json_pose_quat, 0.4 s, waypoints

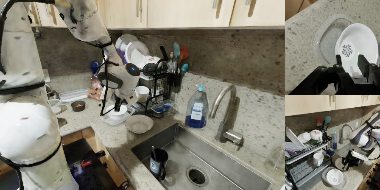R 402 237 136, 6 57 -82, 66 60 46, 35. Camera 8 -404 562, 63 66 -41, 73 -69 2
{"arm": {"position": [0.402, 0.237, 0.136], "rotation": [0.077, -0.345, -0.890, -0.288], "gripper": 0.035}}

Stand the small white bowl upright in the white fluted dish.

{"arm": {"position": [0.406, 0.270, 0.058], "rotation": [0.078, -0.345, -0.891, -0.285]}}
